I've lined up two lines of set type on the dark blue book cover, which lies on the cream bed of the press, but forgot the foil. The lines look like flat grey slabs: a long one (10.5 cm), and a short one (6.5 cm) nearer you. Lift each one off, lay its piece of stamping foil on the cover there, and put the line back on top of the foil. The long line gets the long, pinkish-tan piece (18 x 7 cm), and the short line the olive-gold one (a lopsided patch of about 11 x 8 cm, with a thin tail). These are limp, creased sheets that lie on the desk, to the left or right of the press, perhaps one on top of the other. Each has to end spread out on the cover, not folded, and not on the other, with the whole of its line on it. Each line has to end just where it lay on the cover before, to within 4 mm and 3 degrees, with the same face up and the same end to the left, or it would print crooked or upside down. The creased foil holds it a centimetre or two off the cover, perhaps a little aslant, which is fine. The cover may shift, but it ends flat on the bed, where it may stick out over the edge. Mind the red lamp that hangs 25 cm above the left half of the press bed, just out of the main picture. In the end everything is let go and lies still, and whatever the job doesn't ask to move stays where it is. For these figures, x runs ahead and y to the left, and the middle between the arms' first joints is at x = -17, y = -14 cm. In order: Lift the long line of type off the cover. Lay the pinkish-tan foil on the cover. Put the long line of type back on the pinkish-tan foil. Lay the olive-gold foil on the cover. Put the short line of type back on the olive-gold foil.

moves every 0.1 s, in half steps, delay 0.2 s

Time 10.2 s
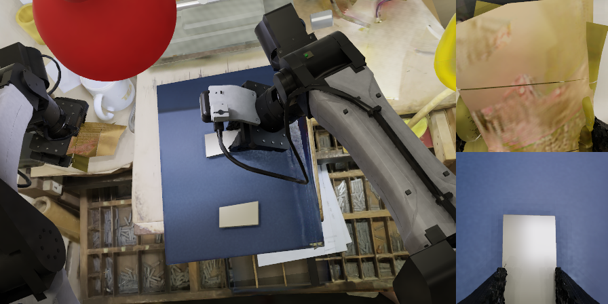C567 R477646311435576495491498600035 L392671325480598507522497598083

R487460489495496515500 L510472481494500497500
R485458493498496516500 L510472483494500497500
R485462491496496517500 L511466485
R485464491496496517500 L509466485
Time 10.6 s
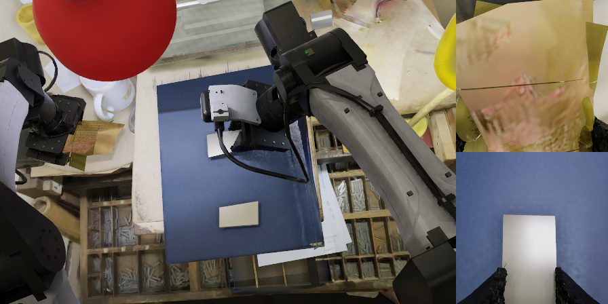C567 R477645310437578495491499600035 L392668325480598506522498598083

R485468491496496517500 L510470483494500497500
R483476490496496517500 L510470483494500497500
R485482489495496513500 L510476483
R489486493497498510500 L510486481494500497500
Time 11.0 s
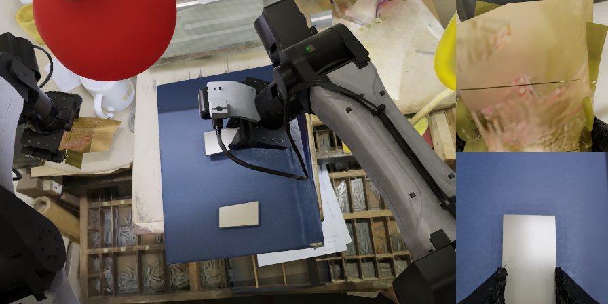C567 R477643310435576495491499600035 L392665325480598506522498598083

R494490497499498506500 L512490481494500497500
R496494498 L510490483494500497500
R498496500 L510490483
L510490483
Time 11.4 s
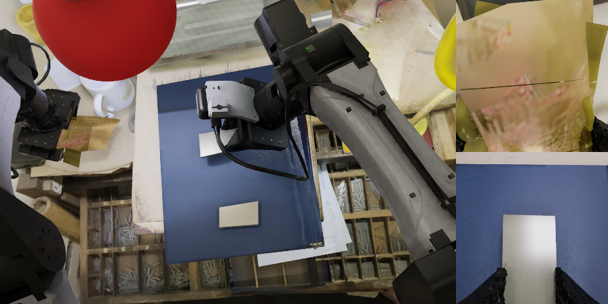C567 R475641309432573492489501599035 L392663325480598506522498598083

L509490487
L507490493
L506490497
L504488502
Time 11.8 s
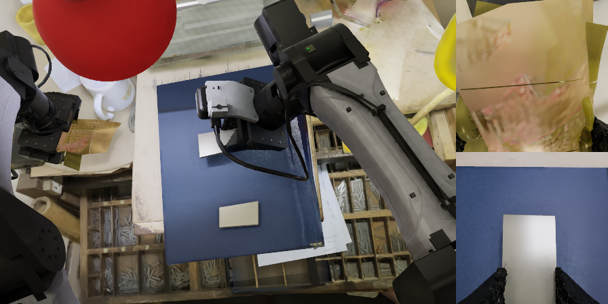C567 R475641309432573492489501599035 L392664323481598503522501598083

L502488504
L502490504
L502490504
L502492504
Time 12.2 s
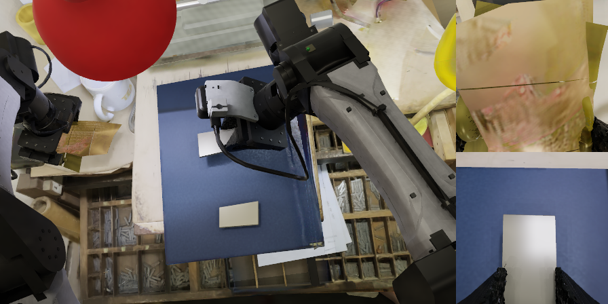C567 R475641309432572492489500599035 L393663323481598502522502598083

L500498502
L500502502
hold
hold
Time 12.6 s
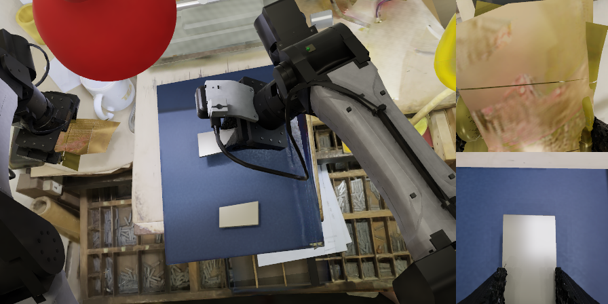C567 R475641309432573492489500599035 L393662323481598504522501598083

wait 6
L500506500
L502510500
L504524498
L506536495
L505548493
L504550498
L500544502
L499542506506500503500
